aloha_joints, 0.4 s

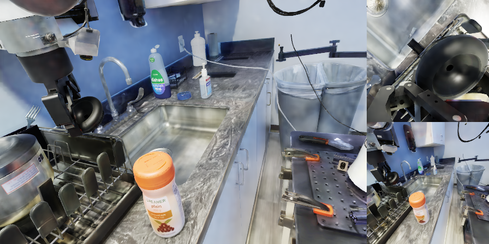R joints 15 28 10 -82 -15 109 -8, 656 246 362, 7 -13 -99, -61 78 -15, 83. Camera 267 524 542, 39 -80 -46, -92 -36 -15
[0.270, 0.489, 0.183, -1.431, -0.265, 1.909, -0.148, 0.95]

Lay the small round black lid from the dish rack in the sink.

[0.173, 0.362, 0.178, -1.628, -0.245, 2.014, -0.234, 0.49]
